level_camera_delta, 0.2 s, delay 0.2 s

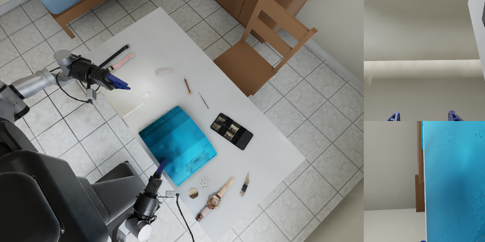R -83 827 24, 45 7 89, -3 100 -6, 5. L -237 683 324, 92 0 -39, 0 100 0, 36. Camera 892, -1 97 25, 100 1 0

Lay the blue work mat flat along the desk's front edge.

R500534499494500502495 L500500500500500500501
